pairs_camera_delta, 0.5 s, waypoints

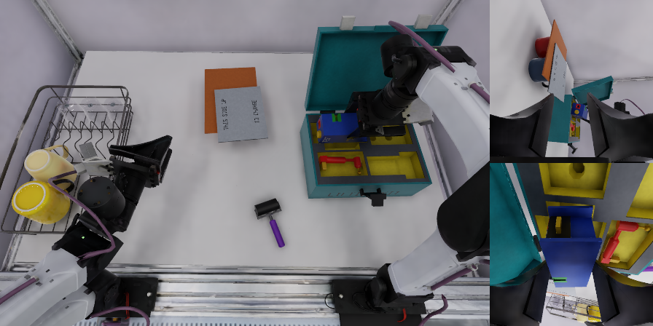R 261 -93 684, 2 25 97, 3 97 -25, 56. L -175 -38 616, 17 -83 52, 23 -48 -85, 45. Camera 728, 0 -43 -90

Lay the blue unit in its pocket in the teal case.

R: position x=+0 y=+6 z=+20 rotation rx=-3.4 ry=-0.1 rz=-0.2 grip=-16 | L: grip=-1
